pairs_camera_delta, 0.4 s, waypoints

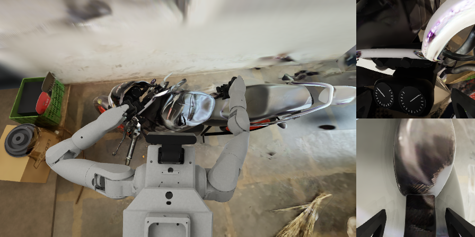R 373 -196 1555, -31 39 87, -16 -92 36, 66. L -282 -46 1216, -3 6 100, -75 66 -7, 89. Camera 2316, 1 -34 -94

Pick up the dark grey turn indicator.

R: position x=-6 y=+1 z=+10 rotation rx=+0.4 ry=-0.3 rz=+0.3 grip=+1 | L: grip=-1
